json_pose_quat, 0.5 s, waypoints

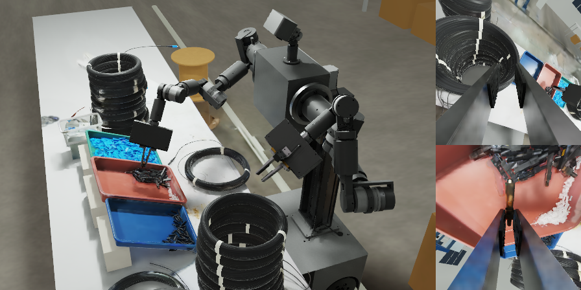R 593 -50 147, 40 34 -85, -90 34 -29, 8. L 335 491 419, 77 -3 -64, 32 -84 43, 18. Camera 830 1476 1274, -28 -78 -56, -94 34 0
{"right": {"position": [0.593, -0.050, 0.147], "rotation": [0.273, -0.575, 0.771, 0.016], "gripper": 0.008}, "left": {"position": [0.335, 0.491, 0.419], "rotation": [0.132, 0.871, 0.246, 0.405], "gripper": 0.018}}

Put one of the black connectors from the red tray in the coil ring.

{"right": {"position": [0.413, -0.055, 0.089], "rotation": [0.165, -0.727, 0.657, 0.107], "gripper": 0.001}, "left": {"position": [0.335, 0.492, 0.419], "gripper": 0.017}}
